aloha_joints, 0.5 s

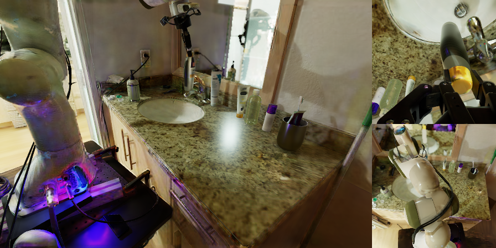R joints -25 9 38 -103 -19 117 61, 631 72 287, 18 -16 -97, 67 74 0, 31. Camera -90 -573 384, 66 60 -45, 68 -73 2
[-0.441, 0.150, 0.664, -1.799, -0.334, 2.048, 1.066, 0.35]

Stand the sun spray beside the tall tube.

[-0.420, 0.368, 0.474, -1.614, -0.391, 2.105, 0.903, 0.00]
